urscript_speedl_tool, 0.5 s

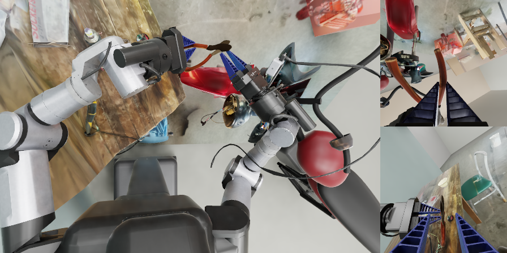R 240 542 199, -59 11 80, 69 59 43, 46. L 150 603 238, 68 58 44, -27 -35 89, 14. Camera 810, 23 97 -3, 97 -23 0

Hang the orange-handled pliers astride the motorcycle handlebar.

speedl(in_tool([0.001, -0.001, 0.042, 0.02, -0.01, 0.00]), a=5) # right
rq_move(254) # right
speedl(in_tool([-0.001, 0.000, 0.000, 0.00, 0.00, 0.00]), a=5) # left
rq_move(255) # left
